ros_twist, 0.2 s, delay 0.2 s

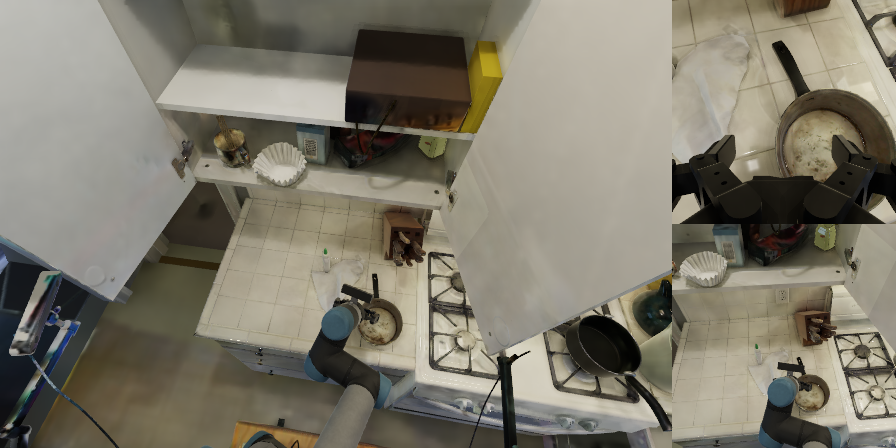R 510 -71 128, 46 -21 -86, -28 -96 8, 85. Camera 155 -43 1186, 53 8 -84, 15 -99 0

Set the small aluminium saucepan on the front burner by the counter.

twist: {linear: {x: -0.005, y: 0.007, z: -0.028}, angular: {x: -0.19, y: -0.14, z: 0.14}}
gripper: {position: 0.085}
